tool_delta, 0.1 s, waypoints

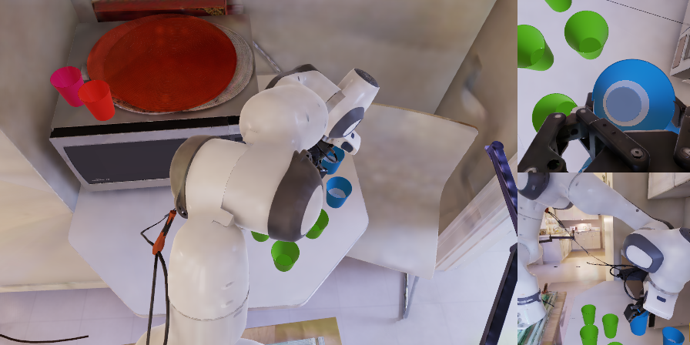R 97 922 596, -41 89 -17, -39 0 92, 76. Camera 1093, 0 84 55, 100 0 0

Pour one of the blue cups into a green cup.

R578433506511485507461
